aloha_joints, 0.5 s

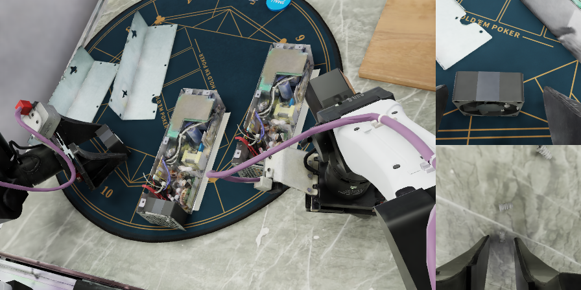R joints 29 100 60 -44 -14 -66, 260 -152 16, -3 25 -97, 100 9 -1, 21. L joints 22 94 22 41 59 25, 334 292 47, 73 -63 -26, -65 -76 4, 87. Camera 5 -206 701, 42 36 -83, 19 -93 -31
[0.388, 1.632, 0.383, 0.708, 1.034, 0.443, 1.00, 0.501, 1.751, 1.040, -0.770, -0.242, -1.146, 0.24]

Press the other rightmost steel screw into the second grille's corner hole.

[0.189, 1.459, 0.849, -0.352, 0.615, 0.680, 1.00, 0.501, 1.751, 1.040, -0.770, -0.242, -1.144, 0.23]
